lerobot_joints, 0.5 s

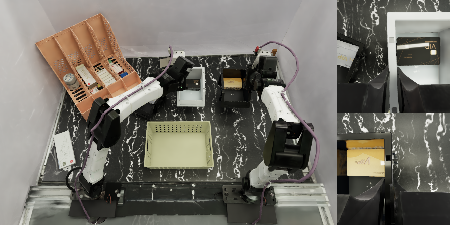R joints -5 91 69 -19 -6 3, 435 -321 169, 76 5 -65, -4 -99 -11, 8. L joints -44 121 108 -35 -27 -32, 434 -29 168, 75 -9 -66, -4 -100 9, 8. Camera -196 -34 984, 51 5 -86, 3 -100 -4
{"right_j1.pos": -5.1, "right_j2.pos": 91.3, "right_j3.pos": 68.9, "right_j4.pos": -18.7, "right_j5.pos": -6.2, "right_j6.pos": 3.0, "right_grip.pos": 9, "left_j1.pos": -43.9, "left_j2.pos": 121.2, "left_j3.pos": 108.4, "left_j4.pos": -34.9, "left_j5.pos": -26.6, "left_j6.pos": -32.3, "left_grip.pos": 9}

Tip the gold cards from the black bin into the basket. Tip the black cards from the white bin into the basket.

{"right_j1.pos": -5.1, "right_j2.pos": 91.3, "right_j3.pos": 68.9, "right_j4.pos": -18.5, "right_j5.pos": -6.0, "right_j6.pos": 2.9, "right_grip.pos": 0, "left_j1.pos": -43.8, "left_j2.pos": 121.5, "left_j3.pos": 107.7, "left_j4.pos": -33.0, "left_j5.pos": -27.1, "left_j6.pos": -32.5, "left_grip.pos": 0}
